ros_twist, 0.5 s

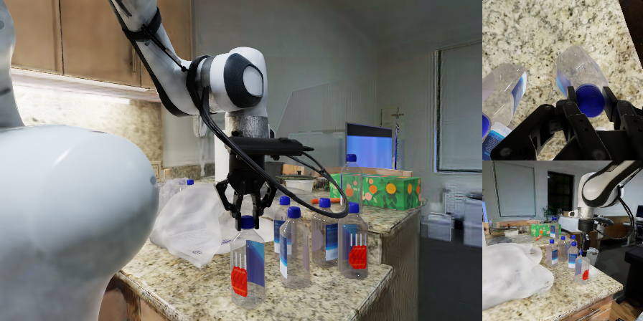R 383 43 51, 0 1 -100, -81 59 0, 31. Camera -57 -275 209, 80 60 -5, 60 -80 -2

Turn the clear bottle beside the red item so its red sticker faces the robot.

twist: {linear: {x: 0.002, y: 0.001, z: 0.001}, angular: {x: 0.00, y: -0.01, z: 0.00}}
gripper: {position: 0.062}
